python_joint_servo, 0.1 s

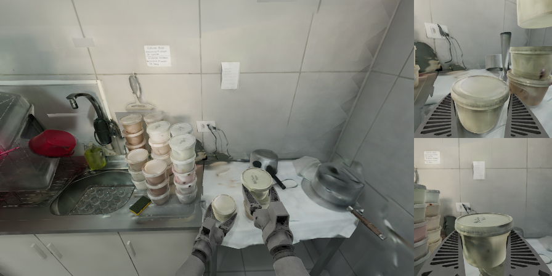R joints -99 -28 -24 -109 10 19 -30, 376 -169 242, 100 4 0, 4 -100 0, 100. L joints 63 -6 20 -24 6 -50 -1, 417 -45 43, 89 -44 -14, -44 -90 0, 117. Base. Camera -108 27 749, 87 0 -50, 0 -100 -1
right.servo_j([-1.731, -0.485, -0.425, -1.907, 0.181, 0.332, -0.517])
right.gripper.move(0.100)
left.servo_j([1.108, -0.102, 0.343, -0.416, 0.107, -0.872, -0.015])
left.gripper.move(0.117)
base.move(0.000, 0.000, 0.000)

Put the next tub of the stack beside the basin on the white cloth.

right.gripper.move(0.085)
left.servo_j([1.090, -0.097, 0.369, -0.381, 0.091, -0.893, 0.002])
left.gripper.move(0.120)
